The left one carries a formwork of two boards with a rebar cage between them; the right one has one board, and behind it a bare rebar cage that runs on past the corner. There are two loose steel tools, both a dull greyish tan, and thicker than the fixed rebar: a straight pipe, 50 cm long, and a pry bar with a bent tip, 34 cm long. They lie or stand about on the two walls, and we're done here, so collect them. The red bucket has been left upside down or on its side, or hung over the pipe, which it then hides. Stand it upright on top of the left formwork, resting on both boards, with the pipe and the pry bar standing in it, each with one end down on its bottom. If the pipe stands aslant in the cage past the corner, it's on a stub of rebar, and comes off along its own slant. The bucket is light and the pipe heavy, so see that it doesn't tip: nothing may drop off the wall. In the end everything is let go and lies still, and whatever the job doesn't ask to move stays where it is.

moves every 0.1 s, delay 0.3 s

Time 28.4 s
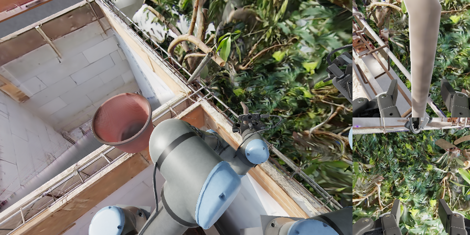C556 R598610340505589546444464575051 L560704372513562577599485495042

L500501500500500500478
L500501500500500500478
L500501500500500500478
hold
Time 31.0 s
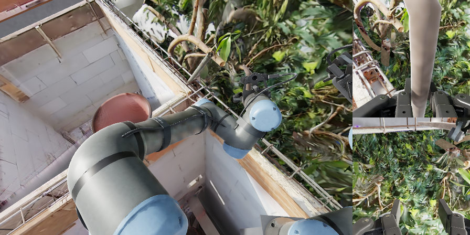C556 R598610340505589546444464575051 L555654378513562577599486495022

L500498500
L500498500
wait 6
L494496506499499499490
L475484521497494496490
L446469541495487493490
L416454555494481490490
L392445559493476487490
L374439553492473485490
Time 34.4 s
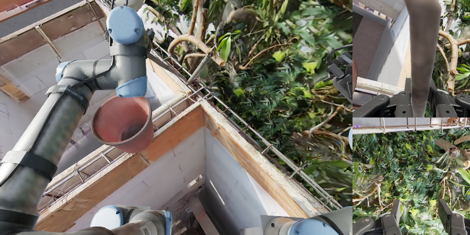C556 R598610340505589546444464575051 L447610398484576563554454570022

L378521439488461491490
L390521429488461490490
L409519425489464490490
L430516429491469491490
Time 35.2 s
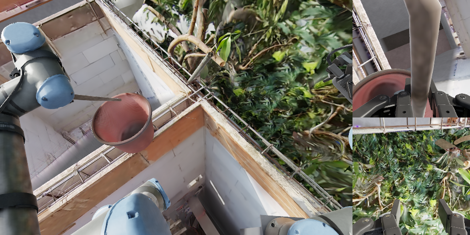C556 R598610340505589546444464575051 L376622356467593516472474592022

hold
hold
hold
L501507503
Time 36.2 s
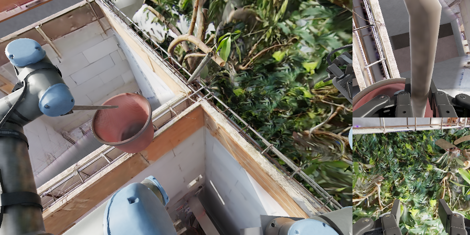C556 R598610340505589546444464575051 L376639358468594513466476591022

L531569503
L522544499
L510520499
L503505500
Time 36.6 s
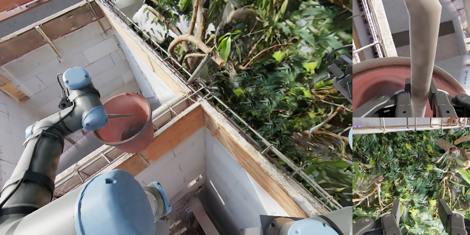C556 R598610340505589546444464575051 L388670363468594513466476591022

hold
hold
hold
L500501500
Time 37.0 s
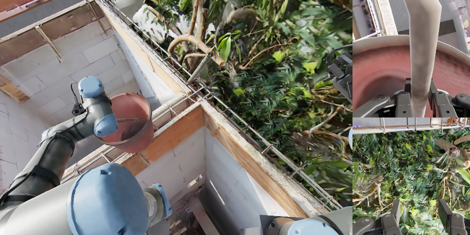C556 R598610340505589546444464575051 L391675363468594513466476591022

L500502500
L500503500
L500503500
L500502500
L500502500
L500503500
L500504500
L500503500
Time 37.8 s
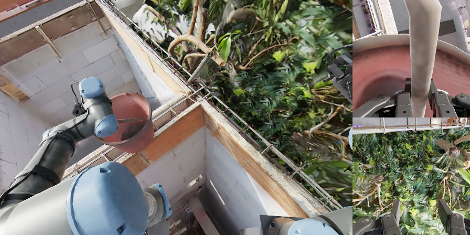C556 R598610340505589546444464575051 L391675363468594513466476591022

L500503500
L500503500
L500504500
L500502500
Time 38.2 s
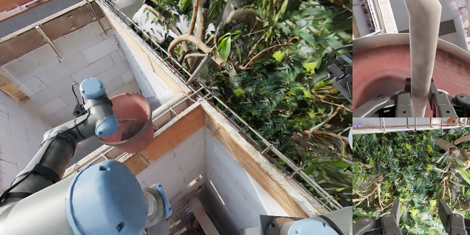C556 R598610340505589546444464575051 L391676363468594513466476591022

L500502499
L500502500
L500503500
L500503500
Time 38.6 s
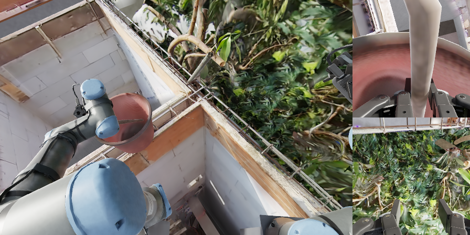C556 R598610340505589546444464575051 L391677363468594513466476591022

L500503500
L500503500
L500503500
L500503500
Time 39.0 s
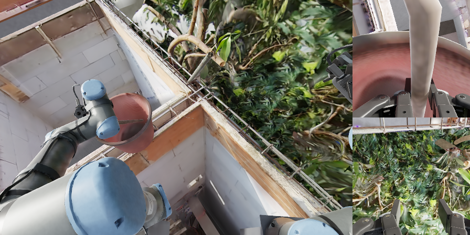C556 R598610340505589546444464575051 L391678363468594513466476591022

L500503499
L500503500
L500503499
L500500500
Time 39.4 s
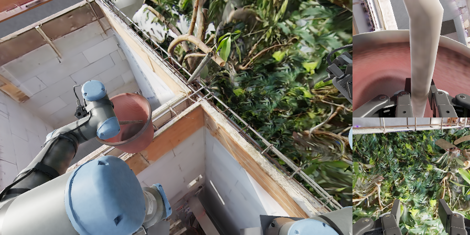C556 R598610340505589546444464575051 L391679363468594513466476591022

L500500500
L500499500
L501498500
L501498500
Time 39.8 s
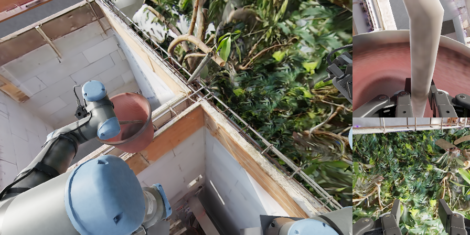C556 R598610340505589546444464575051 L391679363468594513466476591022

hold
L499499501501500500522
L499499501501500500522
L500499501501500500522
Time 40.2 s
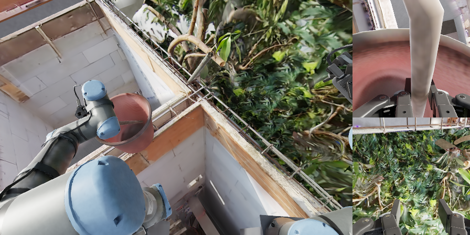C556 R598610340505589546444464575051 L391679363468594513466476591022

L501501499500500500516
hold
hold
hold
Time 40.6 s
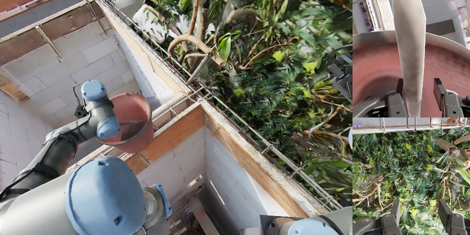C556 R598610340505589546444464575051 L391678364468594514466475591044

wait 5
L502494499
L504488498
L507478497
L508473497
L511465496
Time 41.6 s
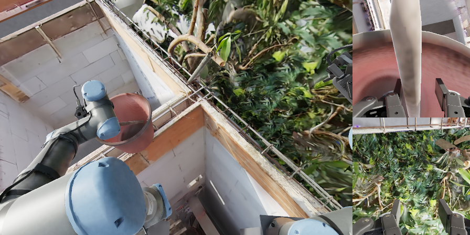C556 R598610340505589546444464575051 L392677363468594513466475591044

L513460495
L516452494
L517449493
L518447492
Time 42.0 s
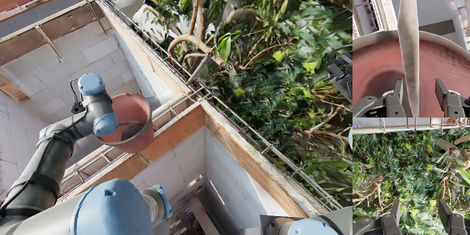C556 R598610340505589546444464575051 L395666361468594513466475591044

L518447492
L511465495
L505484499
hold
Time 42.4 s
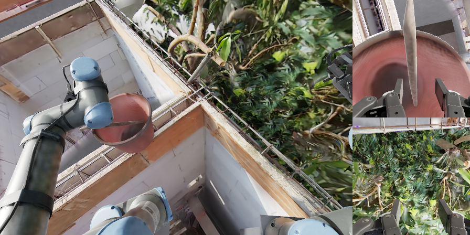C556 R598610340505589546444464575051 L402647359468594513466475591044

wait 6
L502501504500501499500
L510504517499504496500
L521507536499508491500
L534512555499513486500
L546517570500517482500
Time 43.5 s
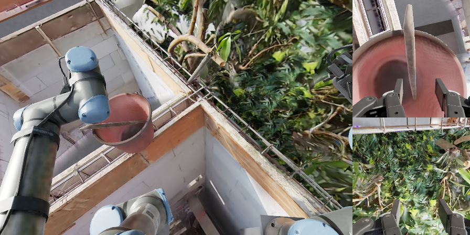C556 R598610340505589546444464575051 L404644360470594514466476591044

L557522582500520479500
L568527590500521477500
L577533594501523474500
L585538594502523473500
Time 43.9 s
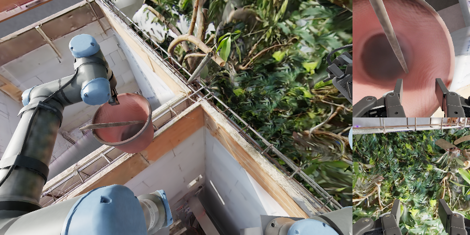C556 R598610340505589546444464575051 L418649384493598518480481596044

L588543589502523472500
L590546583503522472500
L589548573503520472500
L585548562504518473500
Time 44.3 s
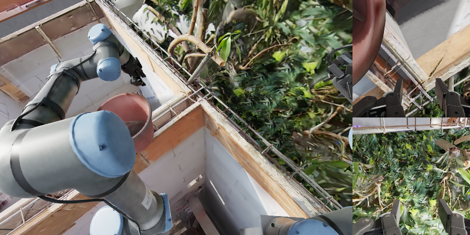C556 R598610340505589546444464575051 L446662419530594517502482598044

L577546550503516476500
L567543539504513478500
L555536529503510482500
L541528519503507486500
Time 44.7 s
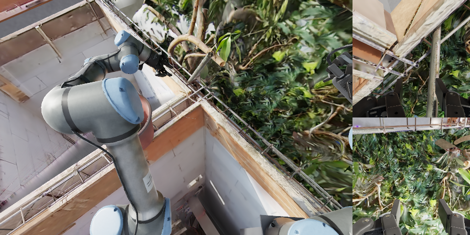C556 R598610340505589546444464575051 L476680444563577510518473595044

L524517511502505492500
L511508504501502496500
L503502501
hold
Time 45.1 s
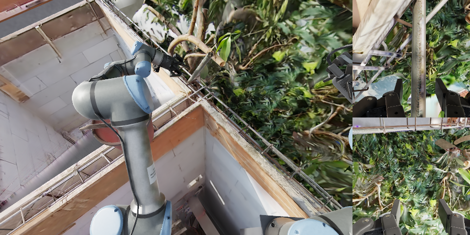C556 R598610340505589546444464575051 L492691453577564506522465591044

hold
hold
hold
hold
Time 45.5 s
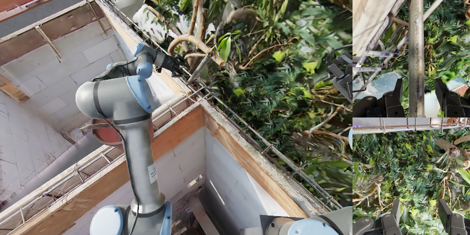C556 R598610340505589546444464575051 L493691454578563506522465591044

hold
L504504501500500500506
L508507501500501500506
L512509502500501500512
L512507502500501500506
L512508502500501500510
L511507502500501500505
L511508502500501500508
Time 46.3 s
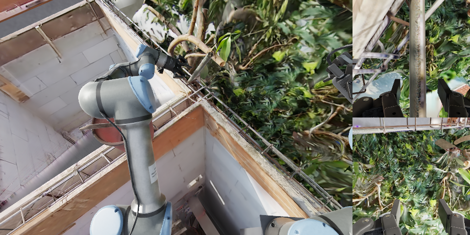C556 R598610340505589546444464575051 L496694454578563505523465591056

L511507502
L512508502
L512508501
L511509501
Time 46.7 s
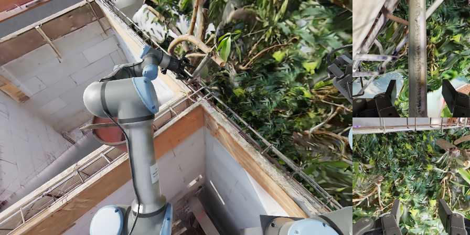C556 R598610340505589546444464575051 L500697454578563504524465591063

L511508501
L507505501500500500460
L503501501500500500460
L500499501500500500460
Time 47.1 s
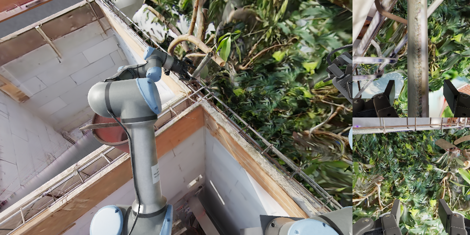C556 R598610340505589546444464575051 L505701455578563504524465591063

L499499501500500500460
L499499501500500500466
L499499501500500500472
L499499501500500500472
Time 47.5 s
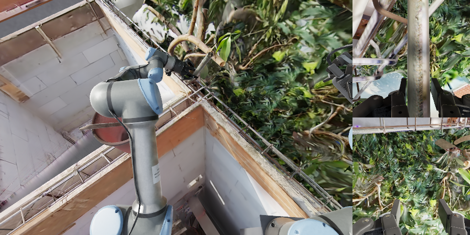C556 R598610340505589546444464575051 L506701455578563504524465591028

L500499501501500500472
hold
hold
hold
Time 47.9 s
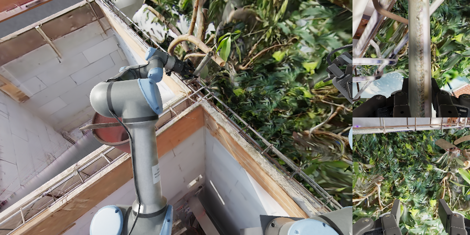C556 R598610340505589546444464575051 L505701455578563503524465591028

hold
L499497501498500499490
L498494503497500499490
L499490501
L502490498
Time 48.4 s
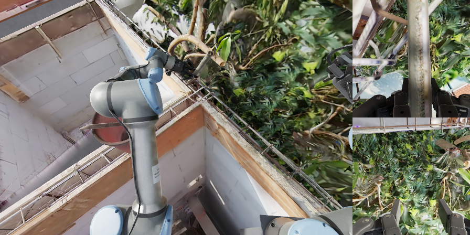C556 R598610340505589546444464575051 L505701455578563504524465591028

L504483493
L507477491
L511465485
L513457481
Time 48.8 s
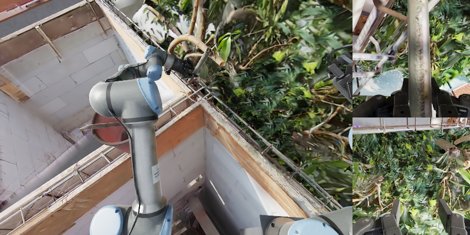C556 R598610340505589546444464575051 L505698455578562502523467591028

L515451478
L515451478501500500490
L515452478
L514452477
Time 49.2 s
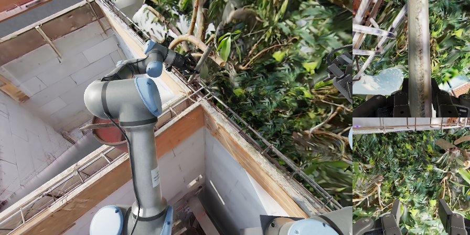C556 R598610340505589546444464575051 L509684449578562502523467591028

L514452478501500500490
L514453478
L515452478501500501490
L515453477
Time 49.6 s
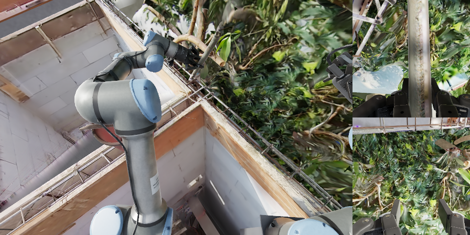C556 R598610340505589546444464575051 L515667441578562503523466591028

L510469485
L504486493
hold
hold
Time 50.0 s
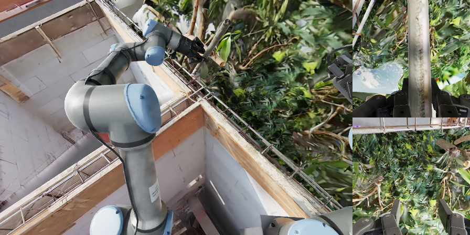C556 R598610340505589546444464575051 L520651434578563504524465591028

hold
L493489500500498502490
L473461497499490507490
L446425492498480514490
L425399481497471518490
L418395471497468518490
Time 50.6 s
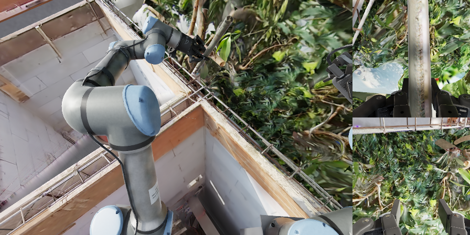C556 R598610340505589546444464575051 L517647434576565506522467592028

L426406466499469514490
L449435472500478509490
L476470485500489504490
L494494496
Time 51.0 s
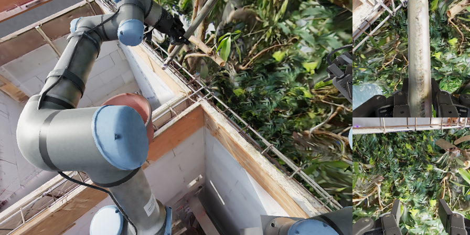C556 R598610340505589546444464575051 L490611424554580527492472596028

hold
hold
hold
L492501495498496500490
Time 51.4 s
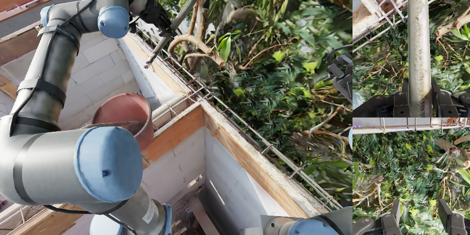C556 R598610340505589546444464575051 L484604420548582532484472595028

L471508481492487501490
L445519461485475502490
L427527444480467503490
L426531436479464503490
L438529439481468503490
L460522456487477502490
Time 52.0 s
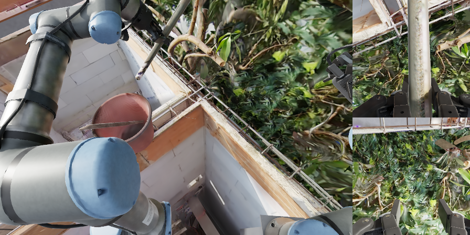C556 R598610340505589546444464575051 L468609408539587530461486591028

L482511478494489501490
L495504494499497500490
hold
hold
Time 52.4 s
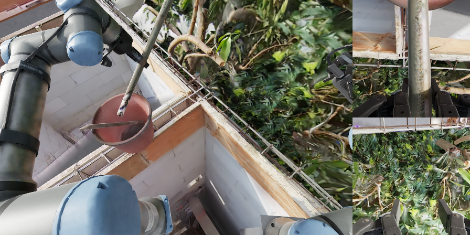C556 R598610340505589546444464575051 L452617390528593524434500575028

hold
hold
hold
hold
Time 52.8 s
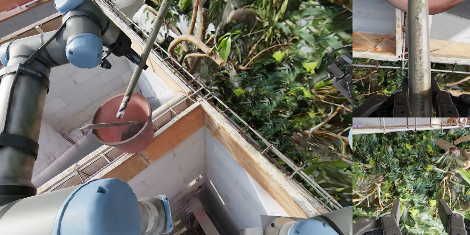C556 R598610340505589546444464575051 L452617390528593525434500575028

L497507500
L488526502
L476553501
L466576498
L462588491
L464590484
L469583478
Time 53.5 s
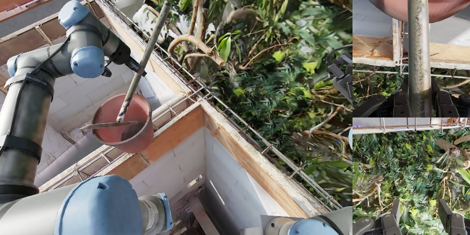C556 R598610340505589546444464575051 L445633390528593525434500575028

L477567477
L486543483
L494519492
L499504498
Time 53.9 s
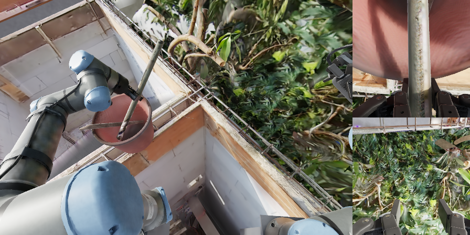C556 R598610340505589546444464575051 L433664383528593525434500575028

hold
hold
hold
hold
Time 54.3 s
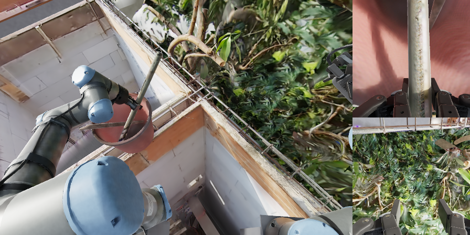C556 R598610340505589546444464575051 L432668381528593525434500575028

L500501500
L500502500
L500503500
L500504500
L500503500
L500503500
L500503500
L500504500
L500504500
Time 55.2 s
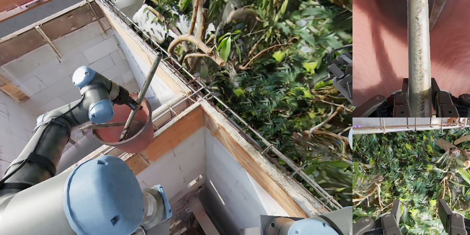C556 R598610340505589546444464575051 L432669380528593525434500575028

L500504500
L500504500
L499504500
L499503500
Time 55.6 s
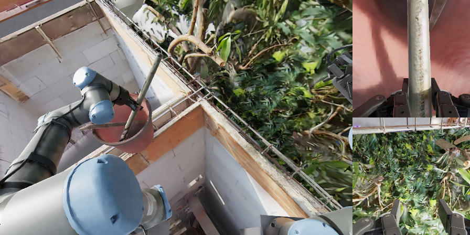C556 R598610340505589546444464575051 L432670380528593525434500575028

L499503500
L499503500
L500504500
L500500500
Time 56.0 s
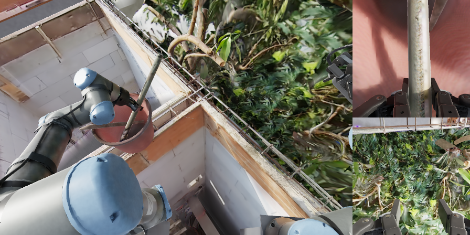C556 R598610340505589546444464575051 L432671381528593525434500575028

L500500500
hold
hold
hold
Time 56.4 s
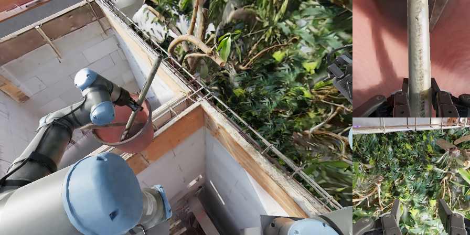C556 R598610340505589546444464575051 L432671380529593525434500575028

L500500501500500500522
L500500501500500500522
L500500501500500500522
L500500500500500500516
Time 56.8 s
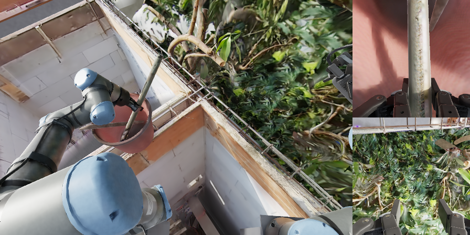C556 R598610340505589546444464575051 L432671380528593525434500575028

hold
hold
hold
hold
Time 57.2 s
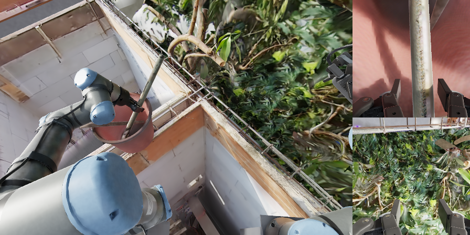C556 R598610340505589546444464575051 L432671381528593525434500575050

hold
hold
hold
hold
